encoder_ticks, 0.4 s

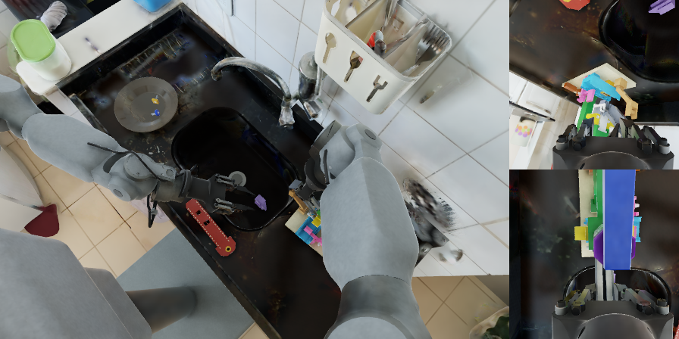R joints 55 72 -112 78 -117 24 52, 534 -82 308, -2 13 -99, -99 -11 0, 28. L joints 22 -32 43 -128 107 -18 25, 413 -16 328, 56 -65 -51, 66 72 -20, 40. Camera 293 -157 1080, 23 25 -94, 73 -68 0
2672,2867,775,2930,715,2320,2639,28,2300,1679,2539,588,3267,1838,2337,40

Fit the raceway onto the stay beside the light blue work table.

2656,2857,789,2930,697,2328,2637,0,2300,1679,2539,588,3267,1838,2337,40
